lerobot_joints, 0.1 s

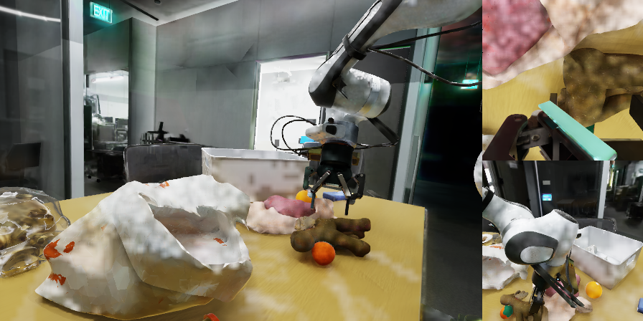R joints -31 -12 4 -145 17 117 -150, 346 -120 78, -14 34 -93, -93 -37 0, 75. Camera 84 473 267, 69 -71 -13, -71 -70 7
{"j1.pos": -31.2, "j2.pos": -12.4, "j3.pos": 3.6, "j4.pos": -145.2, "j5.pos": 16.8, "j6.pos": 116.6, "j7.pos": -150.4, "grip.pos": 85}

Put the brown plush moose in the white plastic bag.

{"j1.pos": -30.4, "j2.pos": -10.2, "j3.pos": 4.0, "j4.pos": -146.6, "j5.pos": 17.6, "j6.pos": 120.0, "j7.pos": -150.3, "grip.pos": 86}
